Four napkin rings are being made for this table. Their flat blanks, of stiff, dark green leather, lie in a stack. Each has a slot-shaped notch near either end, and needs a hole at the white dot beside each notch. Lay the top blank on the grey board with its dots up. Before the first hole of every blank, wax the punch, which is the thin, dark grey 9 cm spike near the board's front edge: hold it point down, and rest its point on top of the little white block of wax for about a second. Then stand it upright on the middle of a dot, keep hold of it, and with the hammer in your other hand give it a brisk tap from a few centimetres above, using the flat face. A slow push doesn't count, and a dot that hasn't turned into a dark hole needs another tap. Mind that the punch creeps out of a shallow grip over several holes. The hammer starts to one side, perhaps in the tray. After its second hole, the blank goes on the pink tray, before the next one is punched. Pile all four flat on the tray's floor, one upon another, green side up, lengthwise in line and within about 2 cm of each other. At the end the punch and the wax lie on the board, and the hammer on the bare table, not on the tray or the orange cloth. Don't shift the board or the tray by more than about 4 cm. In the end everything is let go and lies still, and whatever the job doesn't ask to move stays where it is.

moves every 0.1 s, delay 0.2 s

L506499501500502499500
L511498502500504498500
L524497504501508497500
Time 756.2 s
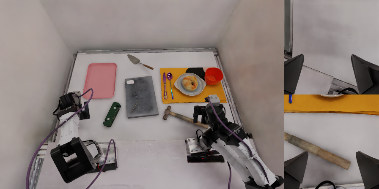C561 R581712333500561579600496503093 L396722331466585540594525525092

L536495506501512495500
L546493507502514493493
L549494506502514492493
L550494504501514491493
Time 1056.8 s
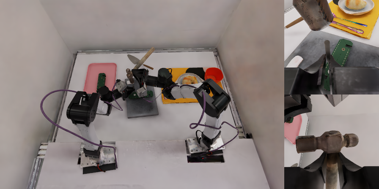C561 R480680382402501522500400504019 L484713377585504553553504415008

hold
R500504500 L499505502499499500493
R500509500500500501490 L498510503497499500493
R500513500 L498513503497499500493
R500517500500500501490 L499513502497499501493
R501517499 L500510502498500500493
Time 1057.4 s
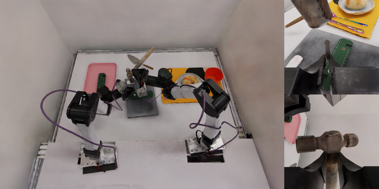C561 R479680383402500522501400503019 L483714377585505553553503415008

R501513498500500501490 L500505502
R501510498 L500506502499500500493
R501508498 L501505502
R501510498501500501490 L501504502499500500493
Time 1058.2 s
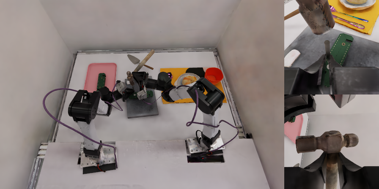C561 R480687383402499522502400502019 L483718377584507553553500415008

R501503498 L501502502
R501504499 L501502502
R500505499 L501500502
R500503499 L501498503
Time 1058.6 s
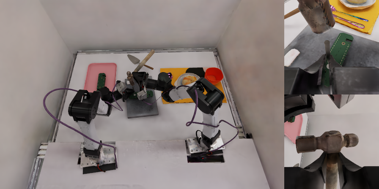C561 R480687382402498522502400501019 L483719377584508553553499415008

R500502500 L500497503
L500497503
hold
hold
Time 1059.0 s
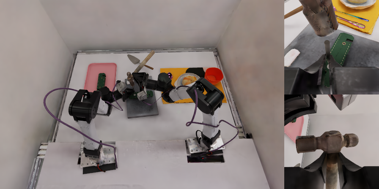C561 R480688382402499522502400501019 L483719377584508553553500415008

hold
L500503499
R500500501 L500505499499500500493
L500507499498500500493
L500507499
L500506499498500501493
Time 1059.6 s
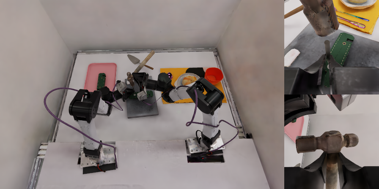C561 R480688382402499522502400502019 L483719377584508553553499415008

L500506499
L500505499
L500506499
L499506499
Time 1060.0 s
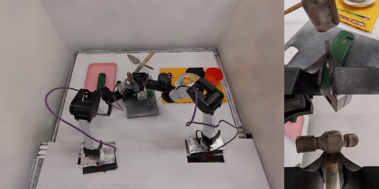C561 R480688382402499522502400502019 L483721377584509553553498416008

L499504500
R499495501 L499504499
R499491501 L500504499
R500505500500499501490 L500504499
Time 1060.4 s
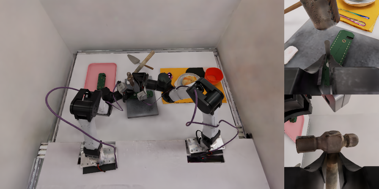C561 R480688382402499522502400502019 L483721377584509553553498416008

R500520500502499502490 L499504499
R500533499503499503490 L499503499
R501545497503499503490 L499503499
R503540495503499503490 L500503499
R504527494504499504490 L500503499
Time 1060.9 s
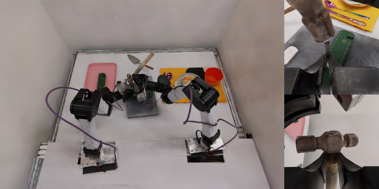C561 R479694383403497522503400501019 L483721377584509553553498415008

R503513495498500499490 L499500499
R501499496494499495490 L499495499
R500485497491499492490 L499492499
R501486498491500492490 L500492499
